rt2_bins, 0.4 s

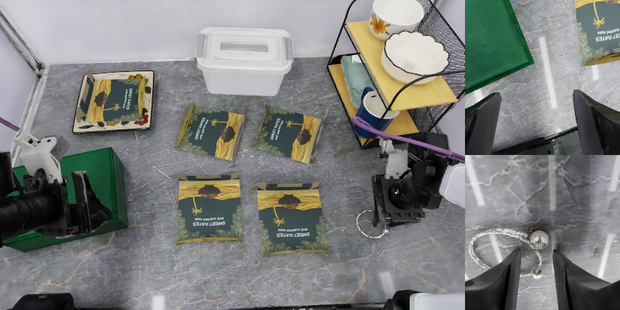R 218 -347 15, 17 2 -99, 1 -100 -2, 32. L 185 257 157, 56 -30 -77, -10 -95 29, 66. Camera -2 -8 707, 49 1 -87, 0 -100 -1

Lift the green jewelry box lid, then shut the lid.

0 128 128 128 128 128 128 158 111 160 120 160 102 165 56
